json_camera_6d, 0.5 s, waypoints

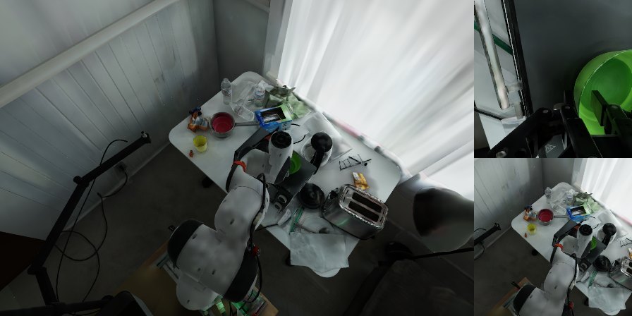R 200 49 1122, 15 33 93, 74 -67 11, 27. Camera 1268, 0 -45 -89
{"arm": {"position": [0.200, 0.049, 1.122], "rotation": [-0.658, -0.669, 0.345, 0.737, -0.666, 0.113], "gripper": 0.027}}

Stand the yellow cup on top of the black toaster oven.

{"arm": {"position": [0.191, 0.041, 1.095], "rotation": [-0.665, -0.665, 0.341, 0.732, -0.671, 0.119], "gripper": 0.026}}
